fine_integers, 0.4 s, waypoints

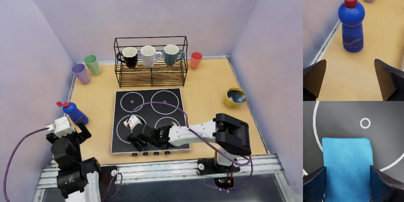R 152 88 61, 43 55 -71, 78 -63 -1, 65. L 166 371 202, 90 37 -23, 38 -93 1, 84. Camera -129 27 879, 52 -2 -85, -7 -100 -2
15214,8835,6106,-23750,-11295,-9664,6540,16578,37083,20224,-22546,-4498,-17825,8375

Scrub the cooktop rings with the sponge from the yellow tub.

18732,10265,4166,-24333,-11738,-9266,2454,16555,37078,20244,-22537,-4492,-17833,8480
